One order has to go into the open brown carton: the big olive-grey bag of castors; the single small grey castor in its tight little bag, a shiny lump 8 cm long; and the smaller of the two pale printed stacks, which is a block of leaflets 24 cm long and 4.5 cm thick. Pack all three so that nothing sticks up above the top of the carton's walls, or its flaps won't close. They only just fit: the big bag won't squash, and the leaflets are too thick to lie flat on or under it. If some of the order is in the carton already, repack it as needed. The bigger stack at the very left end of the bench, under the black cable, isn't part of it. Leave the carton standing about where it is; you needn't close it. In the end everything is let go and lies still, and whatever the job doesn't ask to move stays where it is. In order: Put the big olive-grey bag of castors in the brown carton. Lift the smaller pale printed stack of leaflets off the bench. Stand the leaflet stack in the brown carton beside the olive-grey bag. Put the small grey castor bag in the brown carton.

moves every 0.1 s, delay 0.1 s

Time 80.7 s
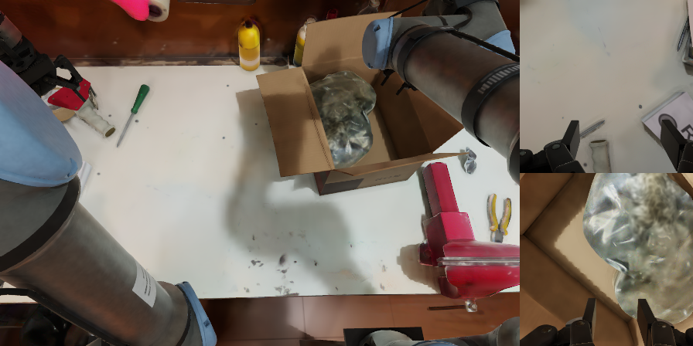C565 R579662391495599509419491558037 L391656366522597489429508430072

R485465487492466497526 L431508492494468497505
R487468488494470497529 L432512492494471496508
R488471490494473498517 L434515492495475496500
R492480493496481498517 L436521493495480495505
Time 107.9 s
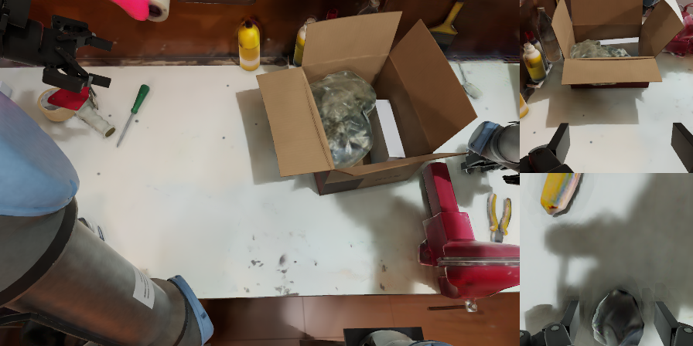C565 R659725367481596518402480501065 L430622369584553513515500401087

R500499501500500500460
R500499501500500500460
R500500501500500500460
R500500501500500500463
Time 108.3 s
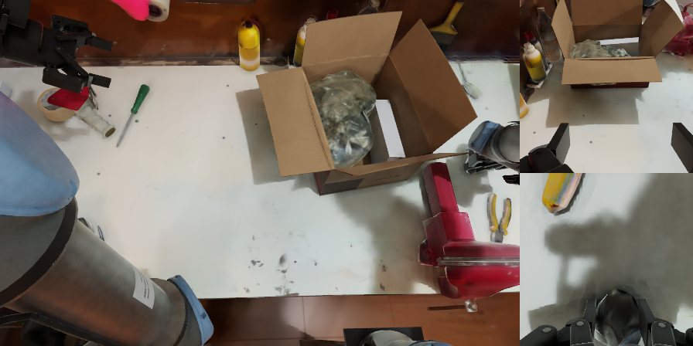C565 R660725367481596518402480501037 L430622369584553513515500401087

R500500501500500500464
R499500500500500500464
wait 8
R501496499
R501492498
R504481496
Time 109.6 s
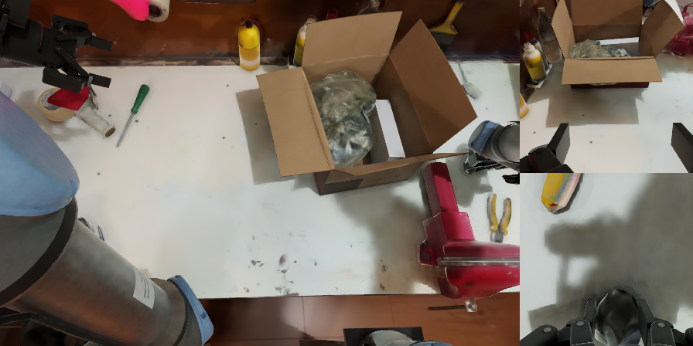C565 R660724367481596518402480501037 L430622369584553513515500401087

R506472495
R507461493
R507456493500501500490
R502445495500503500490
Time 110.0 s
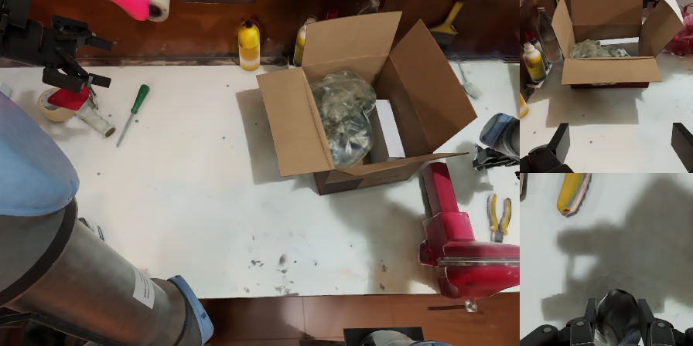C565 R661714365481597518402480501037 L430622369584553513515500401087

R498438499500505500490
R493429503500506499490
R491427504500507499490
R489424505500507499490
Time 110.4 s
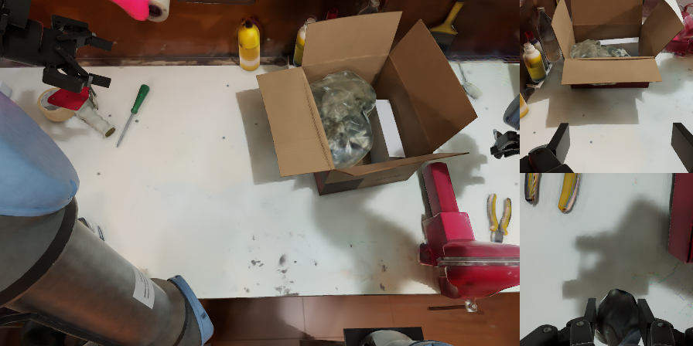C565 R661696364482597518402480506037 L430622369584553513515500401087

R489424505500508499490
R489424505500508499490
R489425505500508498490
R483431507499510498490
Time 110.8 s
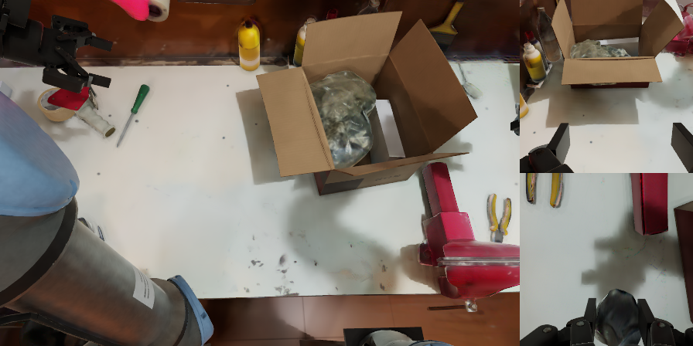C565 R656666366485597520403481517037 L430622369584553513515500401087

R477437508499513498490
R465448511499518498490
R458455513499521498490
R445468516498526497490
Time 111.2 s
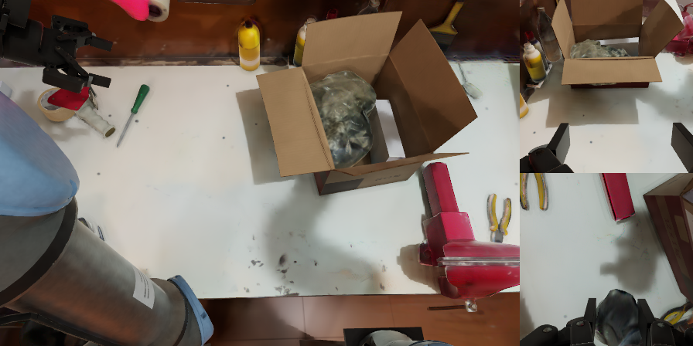C565 R646644370491597520408484535037 L430622369584553513515500401087

R438477517497530497490
R431487518497532497490
R431491519498533497490
R431498518498533497490
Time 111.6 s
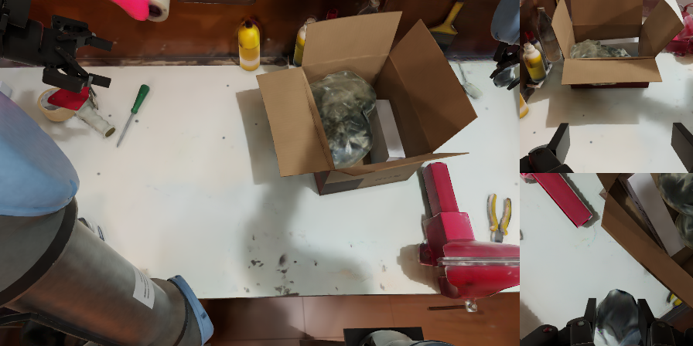C565 R624637376501598518426489566037 L430622369584553513515500401087

R431502518498533497490
R435510518497531497490
R438515518497530497490
R451527517498527497490
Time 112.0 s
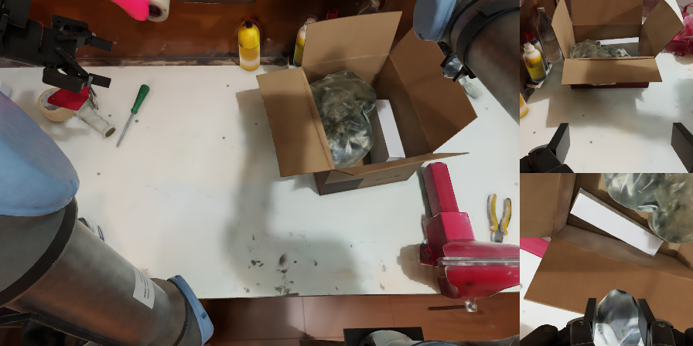C565 R602638382510599513454493589037 L430622369584553513515500401087

R461536516499524498490
R478549514499519498490
R486557512498516498490
R494557510499513498490
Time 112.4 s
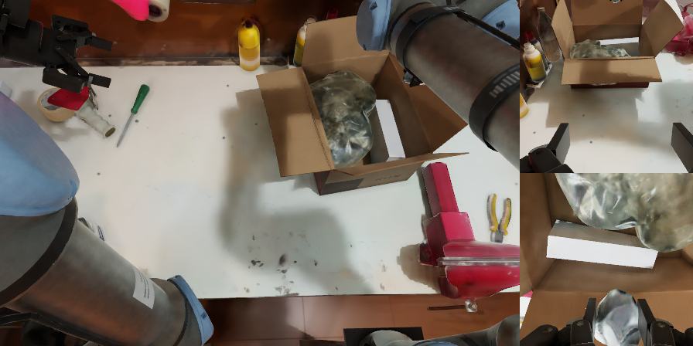C565 R586653388517598506486496599037 L430622369584553513515500401087

R496553509499512499490
R498537506500508500490
R499525504499505500490
R499510501
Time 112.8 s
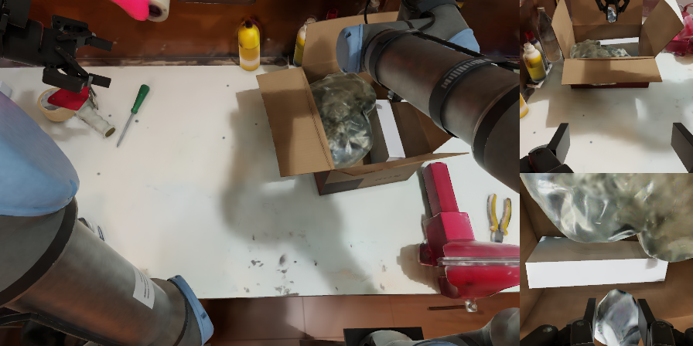C565 R584670391519598502499498600036 L430622369584553513515500401087

R500505501
hold
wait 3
R500503500
R500507500
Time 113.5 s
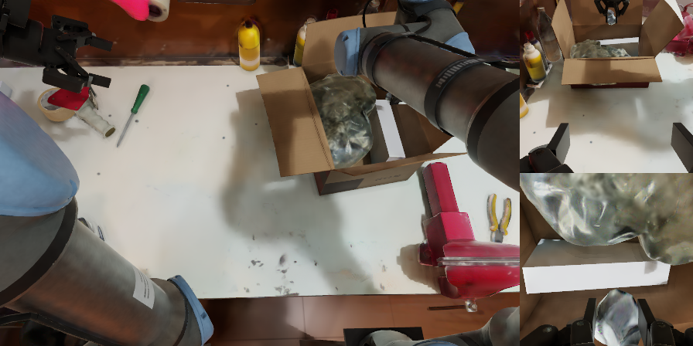C565 R584672392519598502500498600036 L430622369584553513515500401087

R501518500
R501527500500501499490
R502537499
R502542499
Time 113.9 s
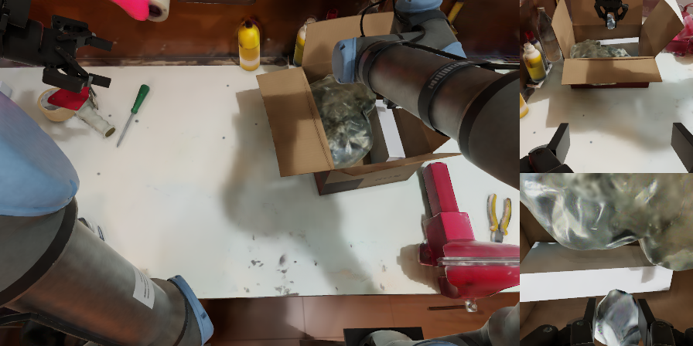C565 R584678392519598502501498600036 L430622369584553513515500401087

R502537499
R503530499
R503522499
R503521499
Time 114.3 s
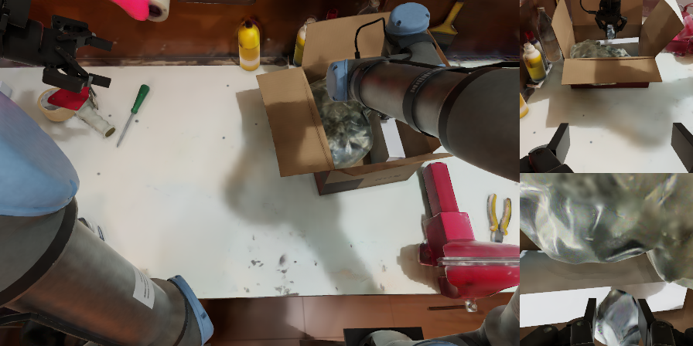C565 R585691392519598502501498600036 L430622369584553513515500401087

R503517499
R503515499
R502510499
R501507499
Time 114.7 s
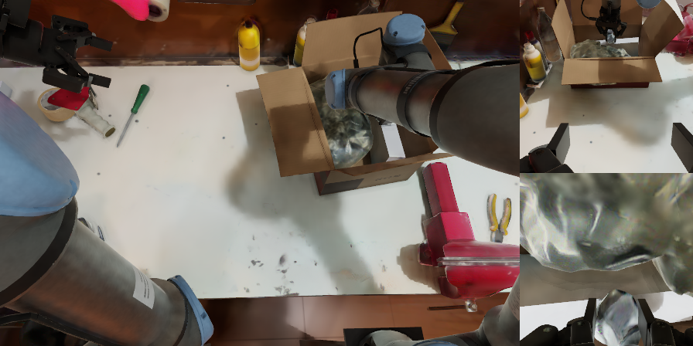C565 R586696392519598502501498600036 L430622369584553513515500401087

R501503499
R501502499
R501501499
hold
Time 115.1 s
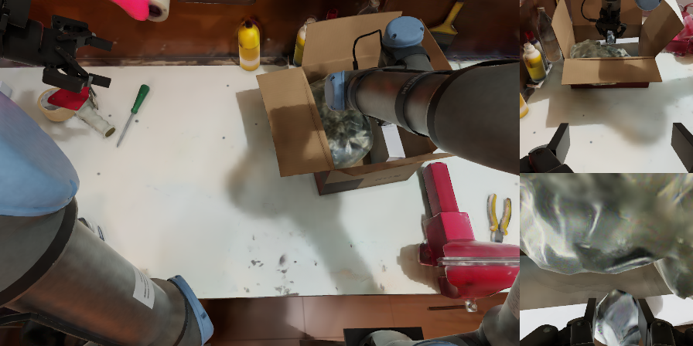C565 R586697392519598502501498600036 L430622369584553513515500401087

hold
R500501499500501500520
R500501499500501500520
R500501500500501500520
R500500500500500500514
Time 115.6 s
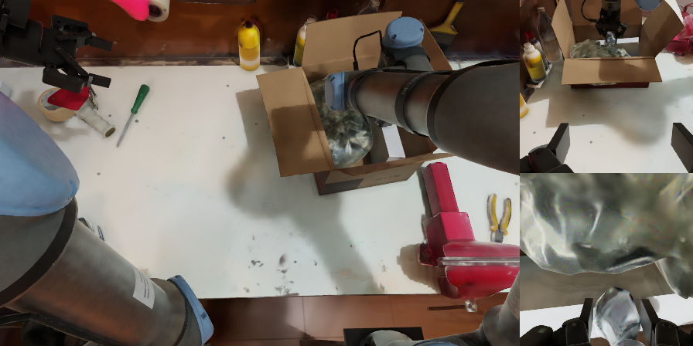C565 R586698392519598502502498600048 L430622369584553513515500401087

hold
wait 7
R499496500
R498491500
R496480500
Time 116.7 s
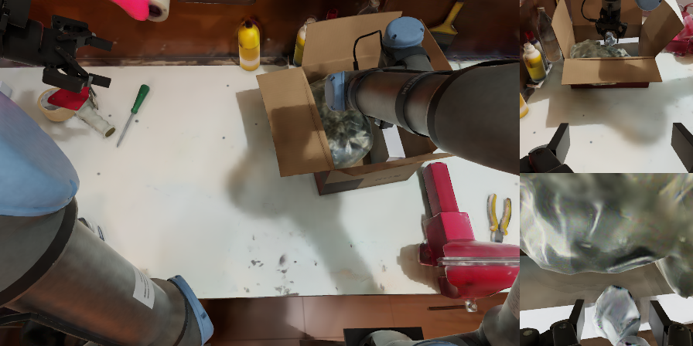C565 R586697392520598502502498600056 L430622369584553513515500401087

R494471500
R491459500
R490453500
R487448499500499501500
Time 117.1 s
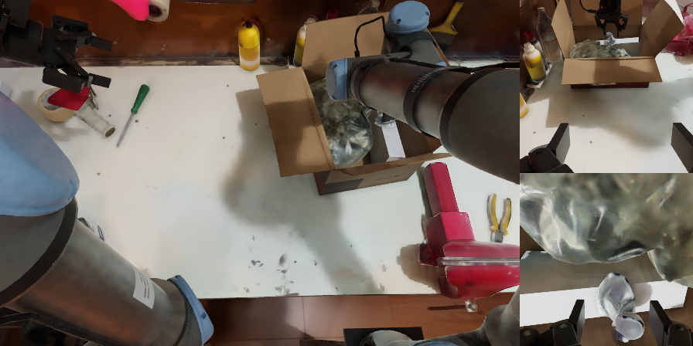C565 R584686392520598502502498600056 L430622369584553513515500401087

R485448498
R478447495499497502511
R473445494499497501511
R467444492499495502521
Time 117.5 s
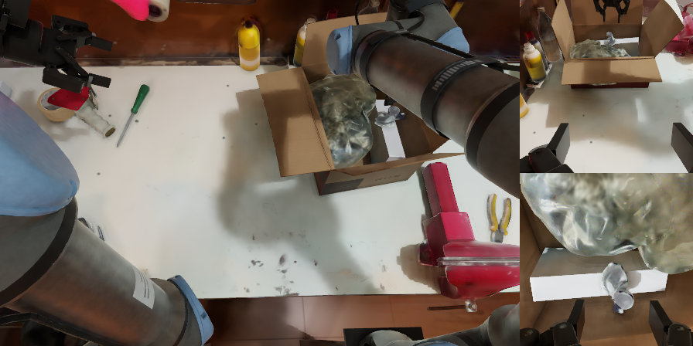C565 R578667390518598501500499600062 L430622369584553513515500401087

R464443491500495502511
R466449492500495503518
R470454493499495503508
R479469495499497502510
